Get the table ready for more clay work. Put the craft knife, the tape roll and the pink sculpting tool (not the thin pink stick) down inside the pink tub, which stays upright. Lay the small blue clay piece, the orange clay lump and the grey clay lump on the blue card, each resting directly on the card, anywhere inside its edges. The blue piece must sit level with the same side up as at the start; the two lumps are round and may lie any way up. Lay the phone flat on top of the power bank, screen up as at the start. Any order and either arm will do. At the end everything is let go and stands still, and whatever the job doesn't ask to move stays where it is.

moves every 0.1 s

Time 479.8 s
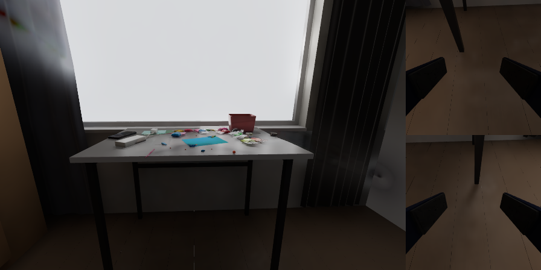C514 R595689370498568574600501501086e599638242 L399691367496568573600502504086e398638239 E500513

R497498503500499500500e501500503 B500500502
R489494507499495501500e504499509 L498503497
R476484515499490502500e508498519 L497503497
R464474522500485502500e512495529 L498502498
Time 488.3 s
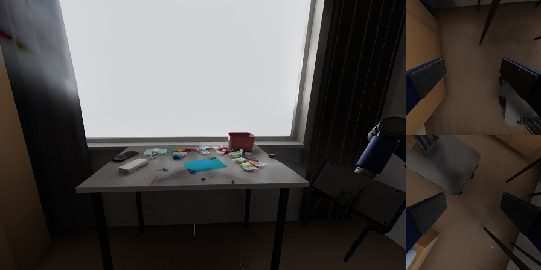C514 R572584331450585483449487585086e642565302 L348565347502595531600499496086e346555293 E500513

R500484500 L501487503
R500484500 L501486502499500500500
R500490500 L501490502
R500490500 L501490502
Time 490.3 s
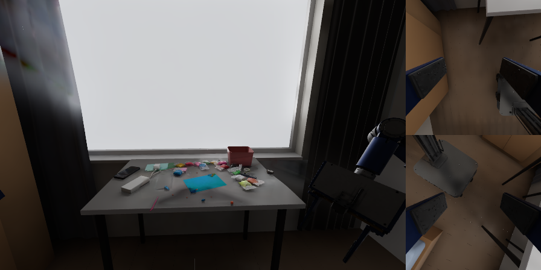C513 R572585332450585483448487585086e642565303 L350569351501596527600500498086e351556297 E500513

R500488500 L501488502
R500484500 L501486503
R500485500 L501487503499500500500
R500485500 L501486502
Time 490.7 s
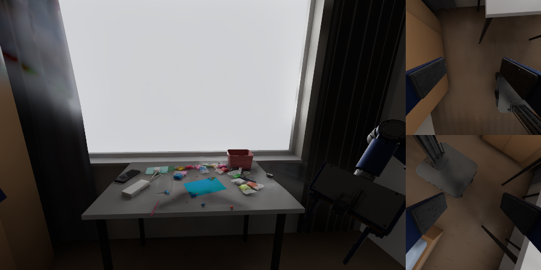C513 R572585331450585482448487585086e642566302 L350570351501597525600499498086e352556297 E500513

R500484500 L501486502
R500484500 L501487503499500500500
R500490500 L501491502
R500490500 L501490502
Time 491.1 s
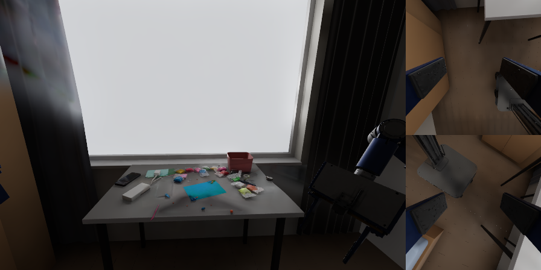C513 R571583331450585482448487584086e641563302 L349569350501597524600499498086e352554297 E500513

R500487500 L501489502499500500500
R500484500 L501486503
R500485500 L501486503499500500500
R500485500 L501486503
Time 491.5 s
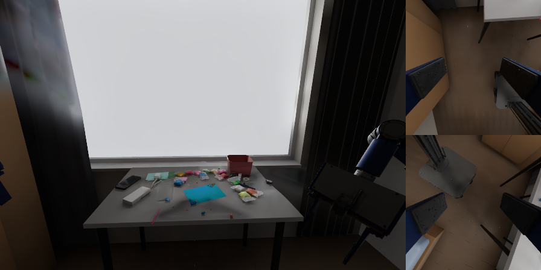C513 R571585332450585482448486584086e642565302 L349571352501597523600499499086e353556298 E500513

R500485500 L501486502499500501500
R500485500 L501487502
R500489501 L500491502e503491503
R500489500 L500490502e502489502
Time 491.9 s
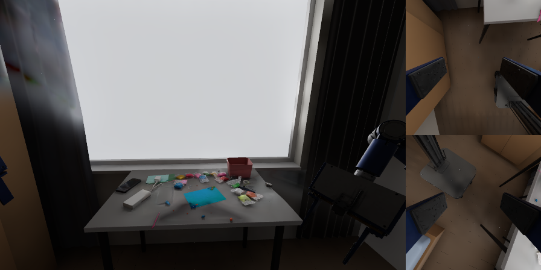C514 R571587334450584482447487584086e642567305 L350574354500597522600500499086e355558300 E500513

R500487500 L501488502499499500500
R500485500 L501486503
R499485500 L501487503499500500500
R500485500 L501487502
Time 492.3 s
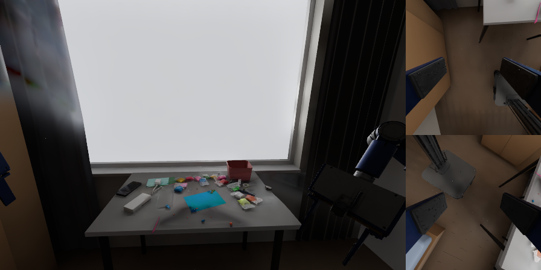C513 R572584333450584482447487584086e643564305 L351572353500598521600500501086e356555298 E500513

R500485500 L501486502
R500485500 L501486503499500500500
R500489500 L500490502
R500489500 L501490502
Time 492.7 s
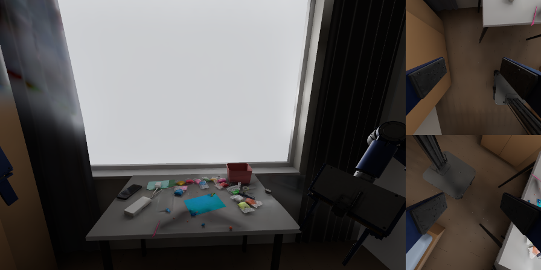C514 R573589333450585482448486584086e644568304 L353577356500598520600500500086e358559302 E500513

R500487500 L501489503499499500500
R500485500 L501487503
R500485500 L501486502499500500500
R500485500 L501486502
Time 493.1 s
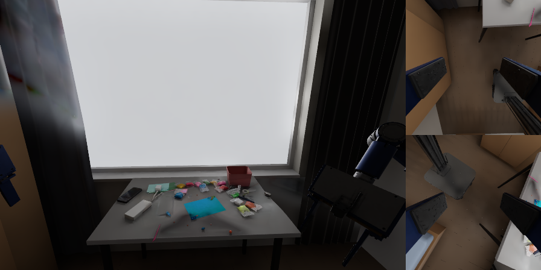C514 R570589333449585483448486585086e640569303 L349578358500598519600500499086e355559304 E500513

R500484500 L501486503
R500485500 L501487503499500500500
R500490500 L500491502
R500495500 L500496501
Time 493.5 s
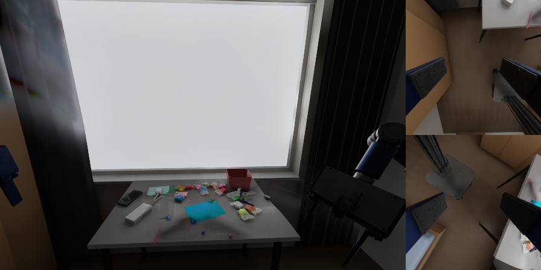C514 R571588331449585483449486585086e642568300 L352578360500598518600500498086e358558305 E500513

hold
hold
hold
E500677
